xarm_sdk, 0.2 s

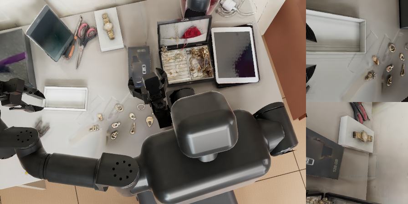R 383 72 110, 86 6 -50, 8 -100 0, 94. L 383 473 97, -21 -58 -79, -94 33 1, 33. Camera -98 178 1497, 25 -8 -97, -29 -96 0
right.set_servo_cartesian([382.9, 72.2, 110.2, 179.7, -59.9, 4.5])
right.set_gripper_position(850)
left.set_servo_cartesian([383.2, 472.6, 96.9, 179.3, -38.0, -109.1])
left.set_gripper_position(297)

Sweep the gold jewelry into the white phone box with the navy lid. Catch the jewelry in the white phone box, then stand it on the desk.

right.set_servo_cartesian([383.0, 72.4, 109.9, 179.7, -59.9, 4.6])
left.set_servo_cartesian([383.3, 472.6, 97.1, 179.5, -38.0, -109.4])
left.set_gripper_position(289)
